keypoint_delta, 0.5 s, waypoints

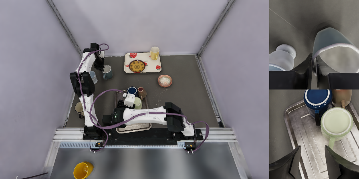R -81 709 265, 10 52 85, 95 20 -24, 49. L -301 755 614, 2 94 35, 100 0 -6, 8. Camera 852, -3 88 48, 100 4 0

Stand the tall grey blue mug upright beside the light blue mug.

R522510498525502500519475504 L497498492530502496465503493
